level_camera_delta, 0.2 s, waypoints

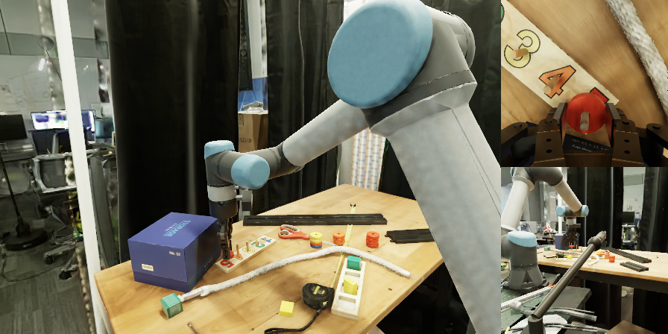R -86 410 714, 0 100 0, -3 0 -100, 33. Camera 466, -1 24 97, 100 5 0

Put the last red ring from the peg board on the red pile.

R502447502501500501482
